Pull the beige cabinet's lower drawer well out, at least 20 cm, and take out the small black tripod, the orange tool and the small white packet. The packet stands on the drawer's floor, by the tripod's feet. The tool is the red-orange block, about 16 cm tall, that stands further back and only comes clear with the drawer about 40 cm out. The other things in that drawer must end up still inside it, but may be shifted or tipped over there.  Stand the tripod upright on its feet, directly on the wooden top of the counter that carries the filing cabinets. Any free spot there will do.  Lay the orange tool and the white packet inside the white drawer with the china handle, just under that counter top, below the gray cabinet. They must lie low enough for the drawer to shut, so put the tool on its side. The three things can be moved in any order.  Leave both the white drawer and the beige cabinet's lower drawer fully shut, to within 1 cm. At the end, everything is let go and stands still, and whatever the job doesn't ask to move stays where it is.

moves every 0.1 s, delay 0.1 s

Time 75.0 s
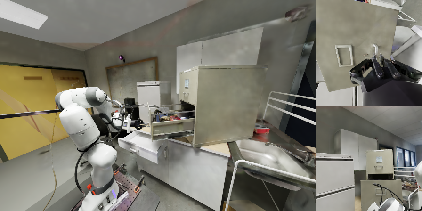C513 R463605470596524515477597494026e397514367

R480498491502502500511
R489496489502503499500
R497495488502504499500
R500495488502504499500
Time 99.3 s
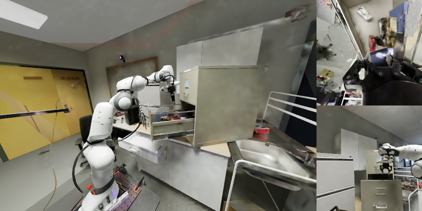C513 R539555467517599503512495599069e438527395

R507543504494499503500
R503520500
R499504498
R497499498
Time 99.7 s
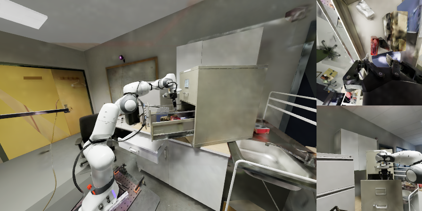C513 R541566469514599498512501599069e442532399

R497499498
R497500498
R497501498
R497502498
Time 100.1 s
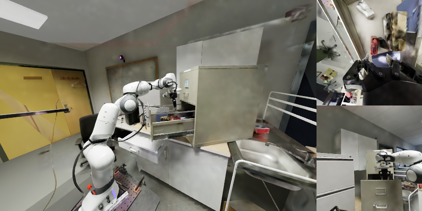C513 R541565468515599498512500599069e442531399

R498502499
R498502499
hold
hold
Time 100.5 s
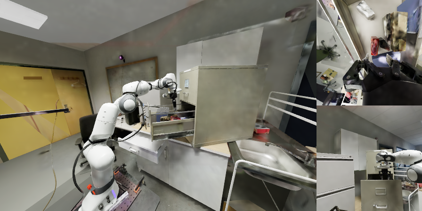C513 R541566468514599498512500599069e441531398

hold
hold
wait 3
R505513501501500508500
R510526501502499516500
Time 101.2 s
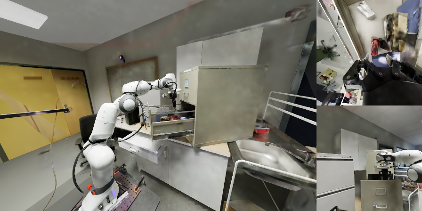C513 R540566468514599498511500599069e443531399

R510541502502499515500
R513551505502499511500
R509551507501500506500
R502544511501500503500
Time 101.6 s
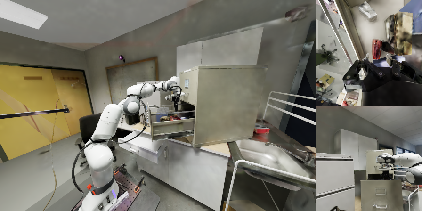C513 R544579466502600498511501599069e447535400

R497533510
R496526506
R496522503
R495521501
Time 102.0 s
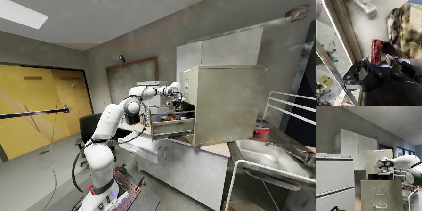C513 R544589468501600498510502599069e447536400

R495513500
R495507500
R495501501502501501460
R496499501502501501460
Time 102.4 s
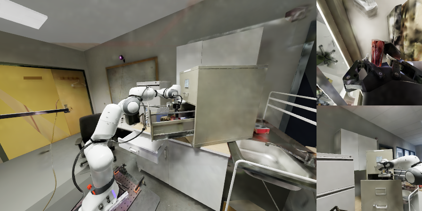C513 R544593468501600498510501599067e446535400

R497498501502501501460
R497499501501501501460
R498500502501501501460
R498500502501501501460
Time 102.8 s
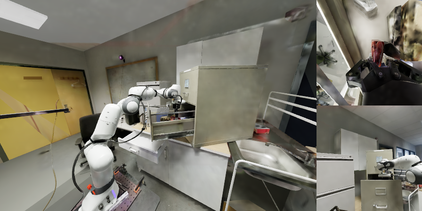C513 R543592468501600499510501599048e446534400

R498500502501501501460
R498500502
R499500502
R499500502
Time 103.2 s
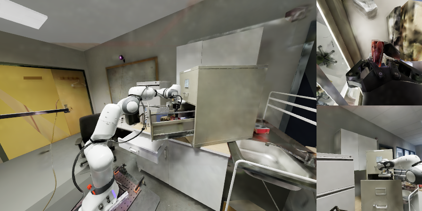C513 R543592468500600500511500599048e446534399

hold
R499497501
R500494501
R500494500
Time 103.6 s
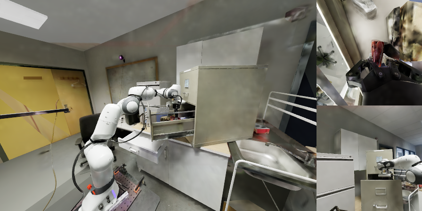C513 R543592468500600500511500599048e446534399

R501494500
R501494499
R502494499
R502494499
R502494499
R502494499
R502494499
R503494499
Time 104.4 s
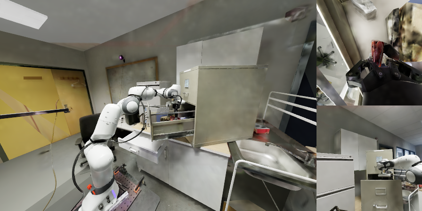C513 R542592468499600500511500599048e446534399

R504495500
R504496500
R504498499
R504500499
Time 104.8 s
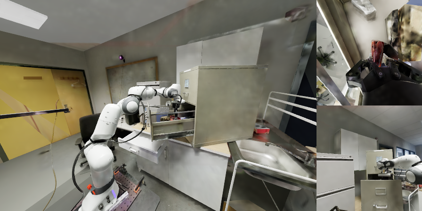C513 R542590468500600500511500599048e446534399

R503502499
R502502499
R502502499
hold
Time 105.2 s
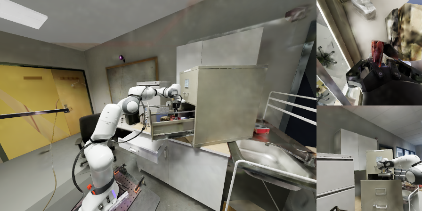C513 R543591468500600500511500599048e446534400

hold
hold
hold
hold
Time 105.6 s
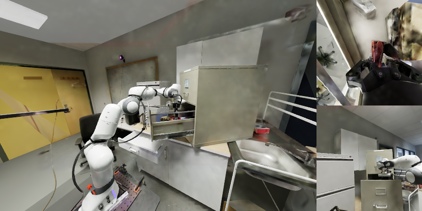C513 R543591468500600500512500599048e446534400

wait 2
R498483500
R496467499
R487441502502499496490
R479423504504499491490
R469415508505498485490
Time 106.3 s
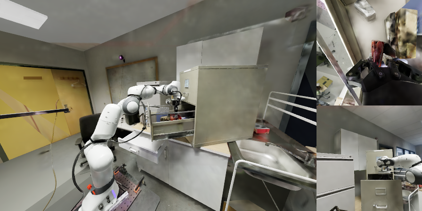C513 R542579469503600501510498599048e444532399

R457413509505497482490
R453424508500490483490
R454439505494484485490
R461456501486477488490
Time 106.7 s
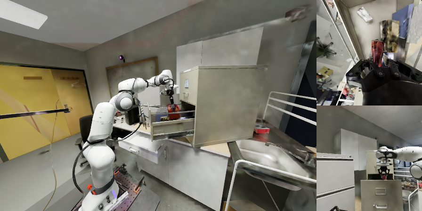C513 R531552472522598503503497600048e435526395

R467467498479472490490
R473470498475469491490
R477467500474468491490
R479463502473467491490
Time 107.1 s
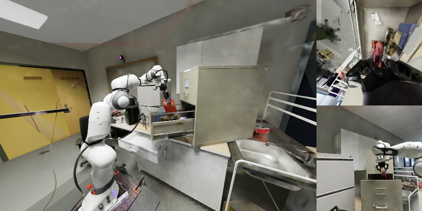C513 R522542470531595490480516597048e429524395

R480462504473466490490
R481461505472466490490
R480462506472466490490
R477463506473466491490
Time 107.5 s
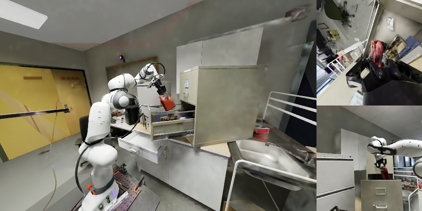C513 R515531470545587478455543578048e425524398

R474464507473466491490
R464468509476468492490
R455473511479469492490
R441482517483471492490
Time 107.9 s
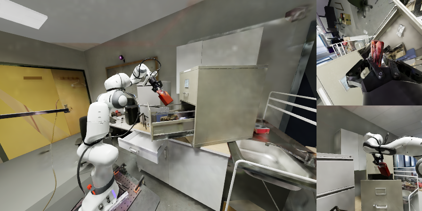C513 R505519474560576475439564546048e419522397

R432488521486473492490
R423495527490474492490
R418500530492475492490
R415503533494476492490
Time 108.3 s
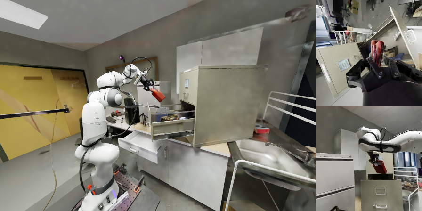C513 R486515481568571482435570528048e412519392

R415504534496477492490
R416504535497478492490
R417503536498478491490
R417502537498479491490
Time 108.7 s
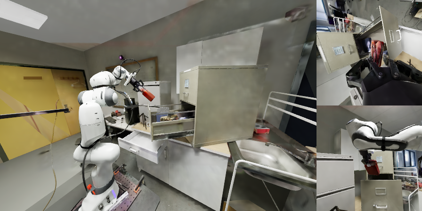C513 R458516492573568495433573512048e406517388

R417502538499479491490
R421506538499481491490
R425512539499483491490
R436525538499488492490
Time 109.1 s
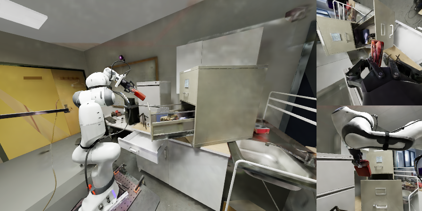C513 R429517502576564510436577498048e400518390

R444535538498492493490
R457549534498498494490
R465558530498502494490
R477571525498508495490
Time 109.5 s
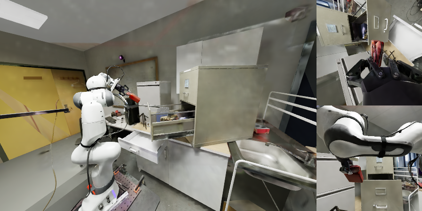C513 R414530511578562512438578495048e396521396

R484580521498511495490
R490588517498514495490
R493593514498515495490
R493595512498516496490
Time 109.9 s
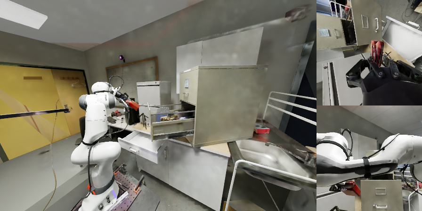C513 R410555517580560499440580503048e394528407

R493596510498517497490
R492595508498517498490
R491594508498518498490
R490592509498518499490
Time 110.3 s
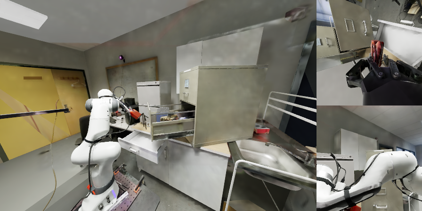C513 R410585520579559485443581513048e392539420

R489592510498518499490
R492591507498517499490
R496589504498516499490
R507585497498514499490
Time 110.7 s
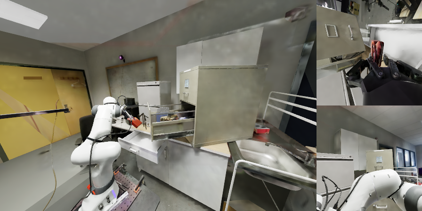C513 R410614523575559471446581523048e391554432

R516580492498512499490
R529573484498508499490
R540569479498505500490
R551565471
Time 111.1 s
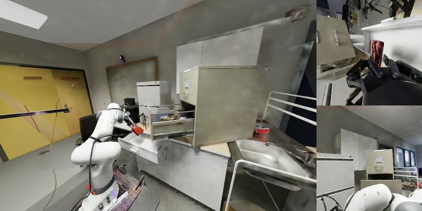C513 R418638522572558462449582528048e394565438

R558563463
R561562456
R561558451
R543542458498498499490
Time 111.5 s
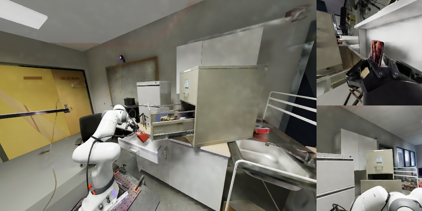C513 R436661516570559460449581530048e402566439

R526526466498497498490
R508513476498496498490
R498507483498496497490
R494502486499496498490
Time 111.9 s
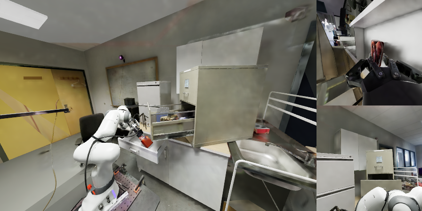C513 R444670511570559459449581529048e407565439

R495501486499497498490
R495501487499497499490
R496501487499497499490
R496501487
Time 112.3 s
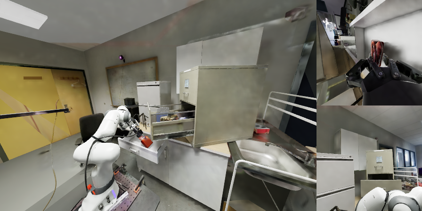C513 R444670511571558460450581529048e407565439

R496501487
R496501487
R498502486498498499490
R500502486497499499490
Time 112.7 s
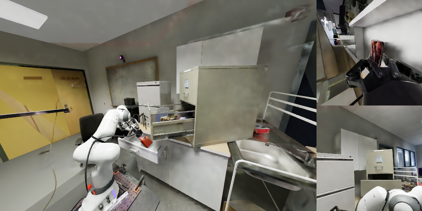C513 R442670510572559462449581530048e406563438

R502503487496500499490
R502502491497500500490
R502501496
hold
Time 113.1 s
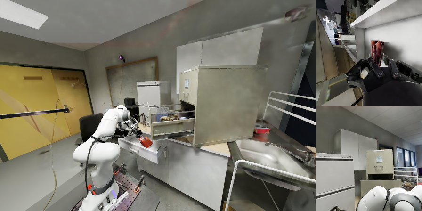C513 R443671507572557461450582527048e406562437

hold
hold
hold
hold
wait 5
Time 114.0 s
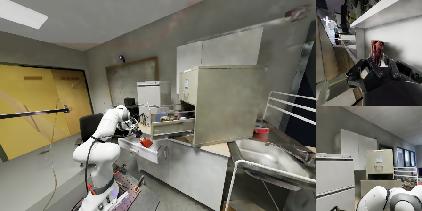C513 R443670507572557461450582527048e406562437

hold
hold
R499501499
R499501499
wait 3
R499502499500501499514
